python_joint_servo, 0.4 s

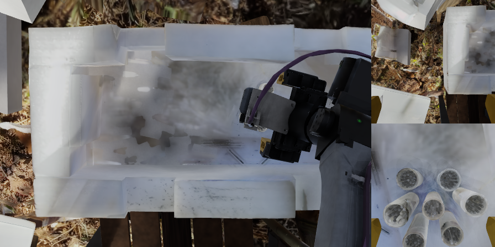R joints -22 128 84 -50 -22 -99, 381 -239 55, 9 36 -93, 97 -24 0, 92. L joints 14 77 98 -83 5 12, 275 200 389, 48 2 -88, 1 -100 -1, 93. Camera 442 -113 869, -10 3 -99, 0 -100 -3
right.servo_j([-0.388, 2.226, 1.470, -0.874, -0.376, -1.720])
right.gripper.move(0.092)
left.servo_j([0.238, 1.349, 1.719, -1.451, 0.095, 0.206])
left.gripper.move(0.093)

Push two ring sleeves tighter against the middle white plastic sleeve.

right.servo_j([-0.357, 2.260, 1.425, -0.762, -0.346, -1.665])
right.gripper.move(0.093)
